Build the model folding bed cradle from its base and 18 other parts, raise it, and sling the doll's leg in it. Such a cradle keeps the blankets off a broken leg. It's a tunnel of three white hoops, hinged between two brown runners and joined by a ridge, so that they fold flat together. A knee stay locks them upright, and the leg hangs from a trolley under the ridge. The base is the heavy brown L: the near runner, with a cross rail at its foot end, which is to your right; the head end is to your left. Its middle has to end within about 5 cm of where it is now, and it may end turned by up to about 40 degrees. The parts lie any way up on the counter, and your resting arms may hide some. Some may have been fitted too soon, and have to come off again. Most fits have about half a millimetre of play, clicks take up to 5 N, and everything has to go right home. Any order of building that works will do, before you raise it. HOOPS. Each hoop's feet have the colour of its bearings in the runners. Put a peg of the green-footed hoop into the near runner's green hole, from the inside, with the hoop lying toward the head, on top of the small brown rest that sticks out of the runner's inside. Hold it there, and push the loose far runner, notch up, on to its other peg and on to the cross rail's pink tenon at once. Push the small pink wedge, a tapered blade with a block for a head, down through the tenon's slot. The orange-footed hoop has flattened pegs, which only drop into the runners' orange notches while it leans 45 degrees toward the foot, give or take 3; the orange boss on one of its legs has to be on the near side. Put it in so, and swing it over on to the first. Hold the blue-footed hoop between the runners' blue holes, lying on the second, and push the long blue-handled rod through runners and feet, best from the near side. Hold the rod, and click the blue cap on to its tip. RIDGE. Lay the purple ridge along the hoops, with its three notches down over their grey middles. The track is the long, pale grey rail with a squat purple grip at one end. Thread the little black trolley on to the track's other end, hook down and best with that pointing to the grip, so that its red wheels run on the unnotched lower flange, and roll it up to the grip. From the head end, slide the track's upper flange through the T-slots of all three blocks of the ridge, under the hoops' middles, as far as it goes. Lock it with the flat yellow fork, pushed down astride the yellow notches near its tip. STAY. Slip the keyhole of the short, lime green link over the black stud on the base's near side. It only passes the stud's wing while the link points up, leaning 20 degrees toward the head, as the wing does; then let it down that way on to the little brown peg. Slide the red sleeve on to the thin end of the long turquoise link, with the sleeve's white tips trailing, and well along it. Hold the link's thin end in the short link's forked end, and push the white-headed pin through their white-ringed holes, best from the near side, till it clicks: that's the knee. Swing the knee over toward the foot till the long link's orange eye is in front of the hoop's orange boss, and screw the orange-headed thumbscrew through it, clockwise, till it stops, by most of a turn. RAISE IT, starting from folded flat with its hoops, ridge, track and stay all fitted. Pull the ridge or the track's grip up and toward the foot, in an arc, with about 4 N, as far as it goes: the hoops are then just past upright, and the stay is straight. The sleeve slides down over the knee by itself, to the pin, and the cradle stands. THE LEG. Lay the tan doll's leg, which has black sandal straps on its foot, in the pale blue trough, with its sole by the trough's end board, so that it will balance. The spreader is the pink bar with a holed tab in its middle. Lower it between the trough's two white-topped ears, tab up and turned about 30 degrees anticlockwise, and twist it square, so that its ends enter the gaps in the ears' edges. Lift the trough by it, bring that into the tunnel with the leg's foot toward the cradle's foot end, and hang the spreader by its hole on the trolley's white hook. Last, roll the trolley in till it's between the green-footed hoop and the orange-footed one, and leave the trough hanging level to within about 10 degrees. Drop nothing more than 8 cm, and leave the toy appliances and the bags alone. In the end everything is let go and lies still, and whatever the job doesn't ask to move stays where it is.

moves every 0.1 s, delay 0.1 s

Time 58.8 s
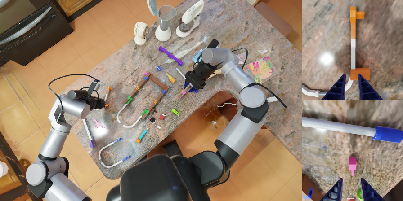C580 R554732307473592471575501434027e593644274 L428727291512595528595497470020e402659212

R498512497
R497511497
R498509498
R499508498
R499508498
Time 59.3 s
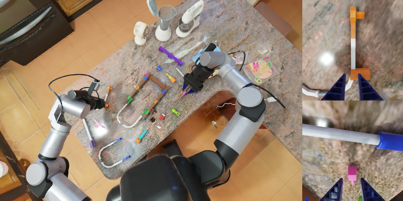C580 R553737305473592470575501434027e593646274 L428727291512595528595497470020e402659212

R499508498
R499507498
R500505499
R500503499
hold
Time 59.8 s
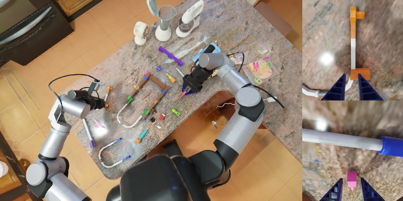C580 R553739305473592470575501434027e592648275 L428727291512595528595497470020e402659212

R500502500500500500473
R500502500500500500473
R500501500500500500486
R500501500500500500489
R500501500500500500489
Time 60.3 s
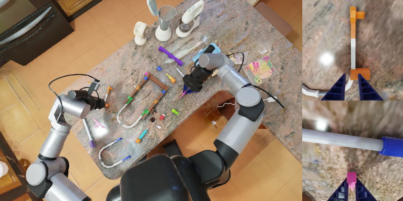C580 R553739305473592470575501434012e593647274 L428727291512595528595497470020e402659212

R500501500500500500489
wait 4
R500487500
R499473501
R492470506506495500490
R484477509512490501490
R479480510514487502490
R479481510514487502490
